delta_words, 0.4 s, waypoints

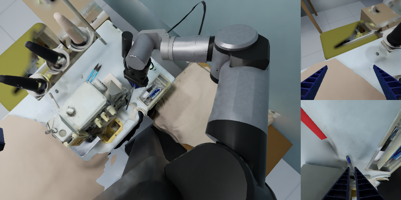R -70 698 101, -16 96 -24, 86 1 -50, 14. L -585 497 -108, -32 60 73, 93 3 38, 103. Camera 727, 2 100 4, 100 -2 0

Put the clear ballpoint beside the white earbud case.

R left 4 down 2 near 1 tipnear 2 tipleft 1 close 1
